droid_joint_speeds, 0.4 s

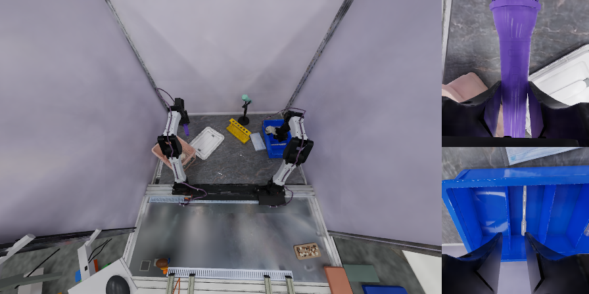R joints -15 111 101 -82 -12 -105, 355 -392 142, 1 21 -98, 100 1 2, 31. L joints 2 122 121 -61 -10 -13, 490 344 178, 46 19 -87, 32 -95 -4, 33. Camera -164 12 955, 49 4 -87, 1 -100 -4

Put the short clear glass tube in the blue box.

[0.25, -0.31, -0.35, 0.13, -0.04, 0.36, 0.63, -0.07, -0.36, -0.29, -0.12, -0.15, -0.26, 1.00]
